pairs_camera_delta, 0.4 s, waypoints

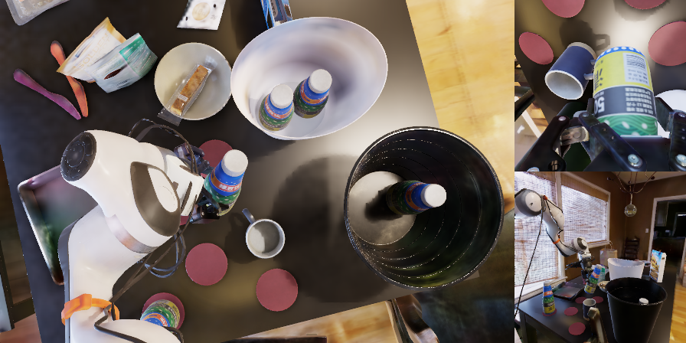R -73 34 986, 47 17 86, -24 -92 31, 67. Camera 1153, 3 -8 -100

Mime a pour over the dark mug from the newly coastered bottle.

position x=-13 y=-66 z=+63 rotation rx=+17.1 ry=+12.1 rz=+0.3 grip=-40
